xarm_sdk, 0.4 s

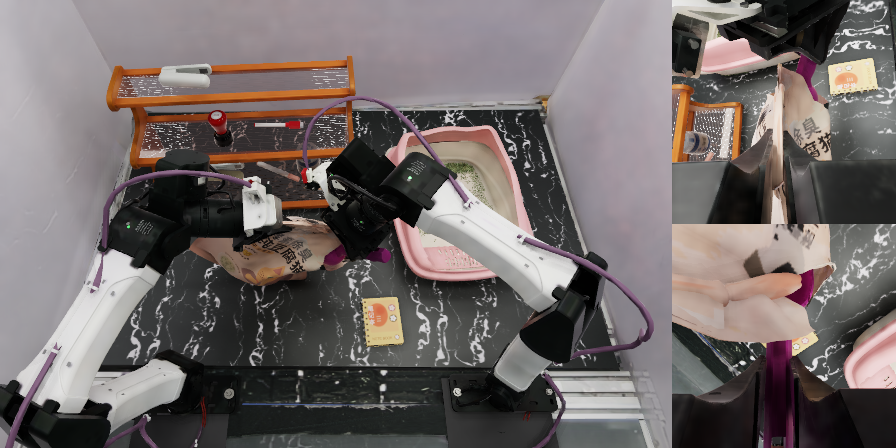R 205 -17 225, 18 39 -91, 80 -59 -10, 20. L 213 97 292, 20 -90 -39, -94 -7 -32, 6. Camera -166 10 934, 51 1 -86, 0 -100 -1
right.set_servo_cartesian([205.3, -17.0, 225.3, -173.9, -24.4, 50.8])
right.set_gripper_position(199)
left.set_servo_cartesian([212.9, 97.2, 292.2, -140.5, -59.7, -121.3])
left.set_gripper_position(59)

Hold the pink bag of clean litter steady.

right.set_servo_cartesian([212.8, -27.9, 227.5, -172.5, -20.4, 52.5])
right.set_gripper_position(0)
left.set_servo_cartesian([207.5, 98.5, 283.5, -146.9, -60.0, -115.9])
left.set_gripper_position(0)
